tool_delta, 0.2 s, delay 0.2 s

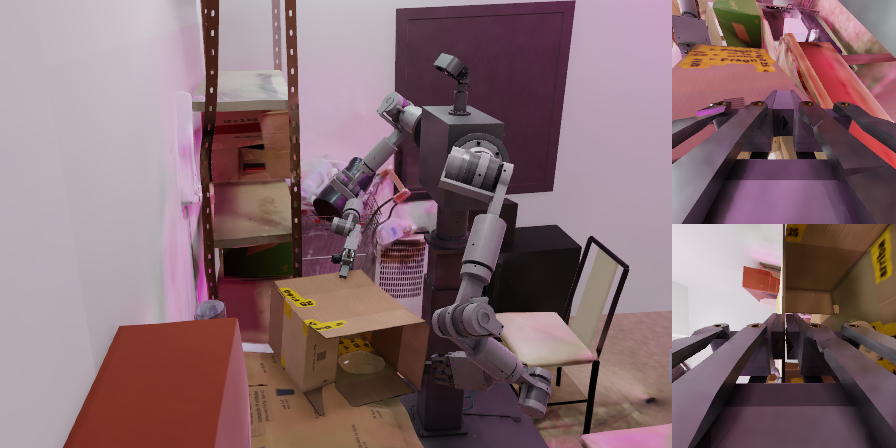R 22 774 1646, -15 5 -99, -13 99 7, 2. L 242 946 1420, -72 33 61, 21 94 -27, 0. Camera 1060, 0 34 94, 100 0 0

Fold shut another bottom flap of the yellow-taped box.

R500502500499500499498 L478490505500500500500
